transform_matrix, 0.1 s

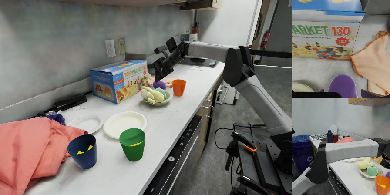R 544 -302 80, 78 -14 -62, -17 -98 1, 74. Camera 288 473 374, 37 -81 -45, -92 -39 -5
matrix: 0.608 -0.173 0.775 0.544 -0.100 -0.985 -0.141 -0.302 0.788 0.008 -0.616 0.080; gripper: 0.074

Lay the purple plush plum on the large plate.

matrix: 0.635 -0.188 0.750 0.549 -0.130 -0.982 -0.136 -0.303 0.762 -0.011 -0.648 0.042; gripper: 0.073
